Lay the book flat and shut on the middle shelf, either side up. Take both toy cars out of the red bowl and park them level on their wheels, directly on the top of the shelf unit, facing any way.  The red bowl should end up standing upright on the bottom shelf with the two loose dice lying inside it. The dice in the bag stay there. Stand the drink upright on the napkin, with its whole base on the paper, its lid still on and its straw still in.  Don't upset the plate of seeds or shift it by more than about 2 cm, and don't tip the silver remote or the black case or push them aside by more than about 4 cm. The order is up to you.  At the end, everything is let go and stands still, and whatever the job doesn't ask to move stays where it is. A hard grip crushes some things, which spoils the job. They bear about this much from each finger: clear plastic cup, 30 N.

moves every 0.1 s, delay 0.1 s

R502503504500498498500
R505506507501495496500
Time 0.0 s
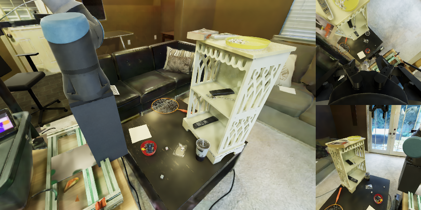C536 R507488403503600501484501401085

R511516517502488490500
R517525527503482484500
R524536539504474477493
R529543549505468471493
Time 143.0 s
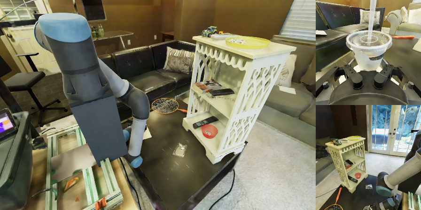C536 R459709467528544585595500468085

R502498502
R503498503
R503498503
R502498503
R502498502
R501499502
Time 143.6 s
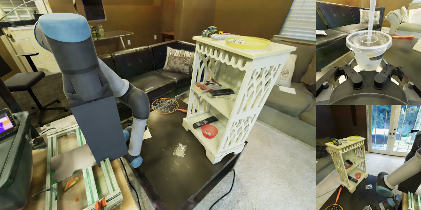C536 R459709468528545585595500468085

hold
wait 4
R497500492
R495500485
R490500472
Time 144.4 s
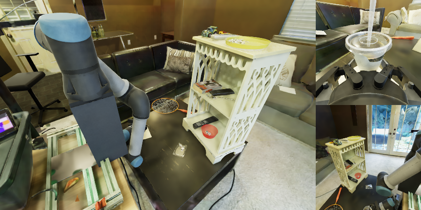C536 R459708468529544585595500468085

R485501459
R483503457
R482503460
R485503470
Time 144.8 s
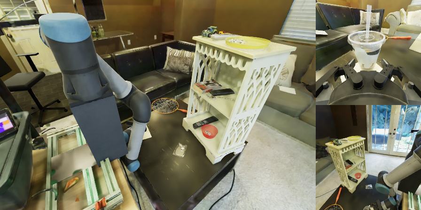C536 R459708461529543585595499468085

R487503480
R489503487
R490503491
R491503492
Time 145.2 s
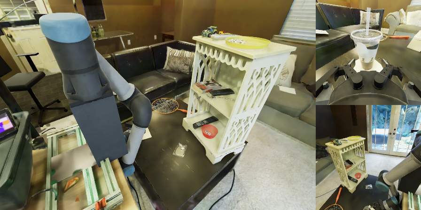C536 R457708457529543585595499468085

R492503493
R492503494
R494503496
R496502498
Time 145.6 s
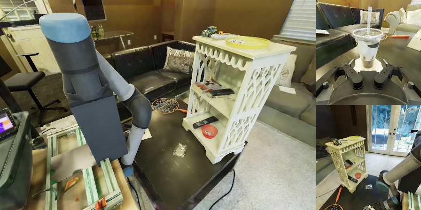C536 R456708456529544585595500468085

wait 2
R500500500
hold
R501500500
R502500500
R503500500
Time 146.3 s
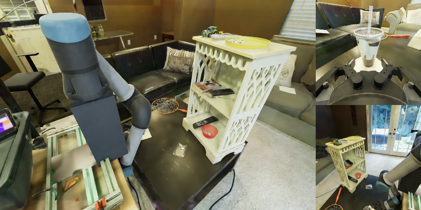C536 R455708455529544585595500468085

R503501500
R504501500
R504502500
R504502500
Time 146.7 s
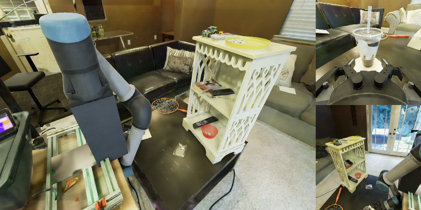C536 R456708455529544585595500468085

R504502500
R504502500
R504501500
R504501500
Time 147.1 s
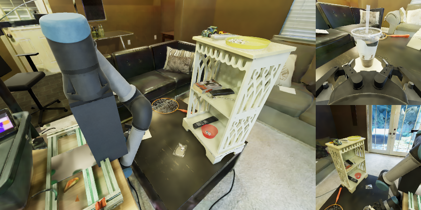C536 R457709455529544585595500468085

R504501500
R503501500
hold
hold
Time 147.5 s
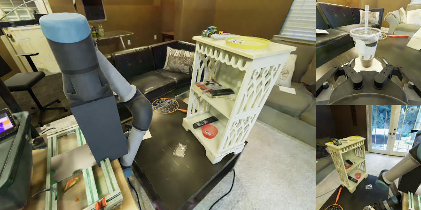C536 R457709455529544585595500468085

hold
hold
hold
hold
